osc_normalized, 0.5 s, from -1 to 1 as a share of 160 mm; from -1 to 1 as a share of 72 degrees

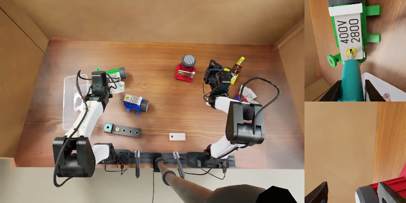R 477 -263 166, 97 4 -25, -25 5 -97, 53. L 357 293 148, 68 20 -71, -70 -11 -70, 22. Camera -37 23 930, 36 2 -93, 4 -100 -1

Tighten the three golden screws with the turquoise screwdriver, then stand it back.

[0.000, 0.000, 0.000, 0.000, 0.000, 0.000, -0.14, -0.029, -0.013, 0.021, -0.061, -0.018, 0.062, 1.00]
